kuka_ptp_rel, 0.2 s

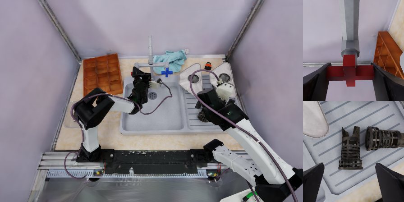R joints 30 46 49 -58 43 44, 206 -298 199, 69 -38 -62, -47 -88 1, 87. L joints -44 113 52 61 -47 91, 434 88 190, 100 4 -1, -1 0 -100, 64. Camera -128 -28 855, 49 3 -87, 1 -100 -3

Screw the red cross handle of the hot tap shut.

R: PTP_REL {A1 0.00, A2 0.00, A3 0.00, A4 0.05, A5 0.00, A6 0.00}
R: GRIP(86.9)
L: PTP_REL {A1 0.02, A2 0.10, A3 -0.03, A4 0.36, A5 0.06, A6 -0.12}
L: GRIP(86.6)
